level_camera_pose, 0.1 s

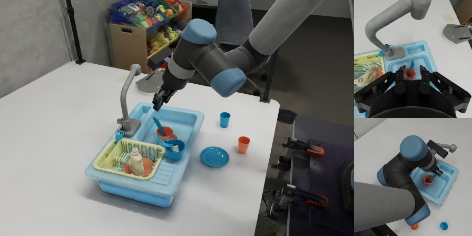R -49 450 706, -37 88 29, 53 -5 85, 43. Camera 642, 0 59 81, 100 0 0
R488613427463588529553495585043

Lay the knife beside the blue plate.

R489617424459584535560495580044
